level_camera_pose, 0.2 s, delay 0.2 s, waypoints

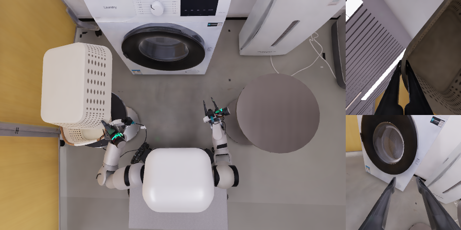R 146 976 208, -30 4 95, 89 -35 30, 41. L -308 723 73, -14 -89 43, -61 42 67, 8. Camera 1503, -4 99 13, 100 4 0
R537744302470504595589465530041 L423681268486411543439542567008

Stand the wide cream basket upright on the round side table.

R537745301459509591568437537041 L429666279484421560462560570000
